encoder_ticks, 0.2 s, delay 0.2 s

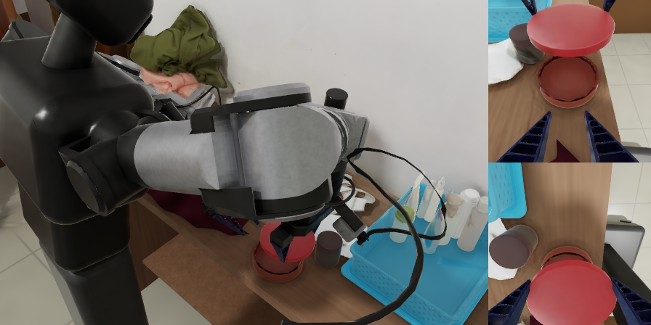R joints -15 -121 19 -128 -111 59 24, 240 -349 107, -2 0 -100, -100 -9 2, 96. L joints -59 27 -72 -116 37 41 71, 233 -214 53, 7 -84 -53, -100 -9 0, 43. Camera -229 -708 790, 52 57 -64, 74 -67 0
1882,677,2268,596,783,2725,2323,96,1376,2360,1229,734,2470,2518,2855,43

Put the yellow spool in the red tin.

1842,632,2326,629,727,2709,2247,80,1364,2401,1252,674,2497,2539,2841,33
